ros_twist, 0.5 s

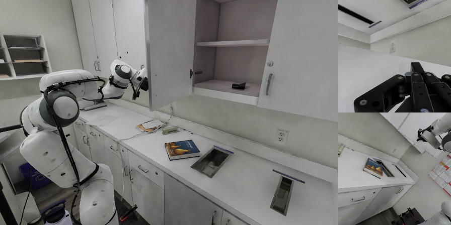R 534 131 508, 60 -58 -55, 70 72 0, 1. Camera -184 -505 755, 72 61 -35, 65 -76 0

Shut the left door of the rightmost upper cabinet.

twist: {linear: {x: 0.034, y: -0.158, z: 0.000}, angular: {x: -0.01, y: -0.02, z: 0.11}}
gripper: {position: 0.002}
